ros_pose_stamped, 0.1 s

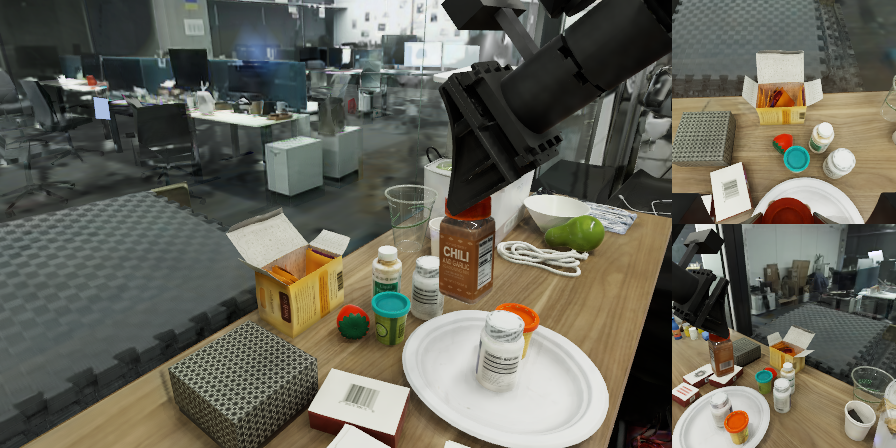R 497 -11 225, 75 -2 -66, -3 -100 -1, 39. Camera 341 381 374, 59 -71 -39, -77 -63 -1
pose: {position: {x: 0.4966, y: -0.0106, z: 0.2255}, orientation: {x: 0.911, y: -0.015, z: 0.411, w: 0.003}}
gripper: {position: 0.0395}

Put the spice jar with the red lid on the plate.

pose: {position: {x: 0.4270, y: -0.0493, z: 0.2679}, orientation: {x: 0.894, y: -0.033, z: 0.447, w: 0.017}}
gripper: {position: 0.0292}
